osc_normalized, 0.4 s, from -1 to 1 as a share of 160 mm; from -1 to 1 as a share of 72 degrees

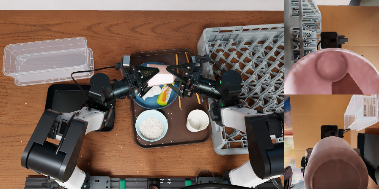R 344 -47 207, 32 95 -1, -2 -1 -100, 91. L 342 2 207, 37 -93 -2, 3 -1 100, 74. Camera 26 39 914, 34 0 -94, 0 -100 0

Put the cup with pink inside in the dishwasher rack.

[0.000, 0.000, -0.003, -0.001, -0.003, 0.000, -0.07, 0.000, 0.005, 0.005, -0.002, -0.001, 0.003, 0.27]
